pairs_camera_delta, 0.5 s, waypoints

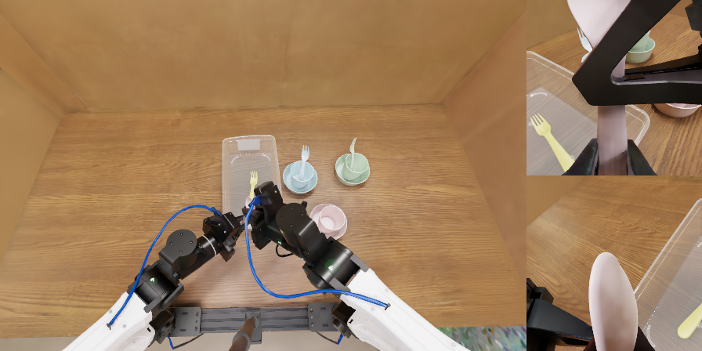R -39 87 595, -70 -28 66, 70 -44 57, 7. L -50 119 634, 72 -43 55, 65 68 -33, 17. Camera 814, -1 -43 -90

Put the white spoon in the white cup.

R: position x=+3 y=+0 z=+5 rotation rx=+0.4 ry=+1.0 rz=+0.2 grip=-7 | L: position x=+1 y=+1 z=+0 rotation rx=-0.1 ry=+0.0 rz=+0.2 grip=+25
